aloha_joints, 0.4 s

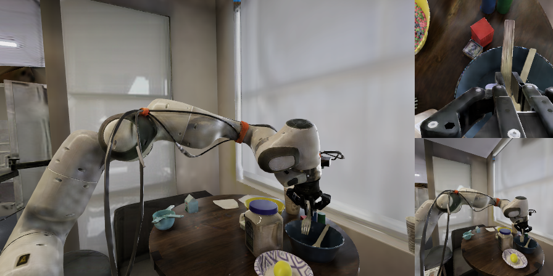R joints 9 27 -25 -85 35 127 125, 769 -100 123, 41 21 -89, 45 -89 0, 15. Camera 165 -555 427, 44 90 -7, 90 -44 -2
[0.149, 0.465, -0.436, -1.487, 0.603, 2.221, 2.177, 0.17]

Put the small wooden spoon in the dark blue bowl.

[0.147, 0.474, -0.430, -1.501, 0.612, 2.244, 2.167, 0.00]
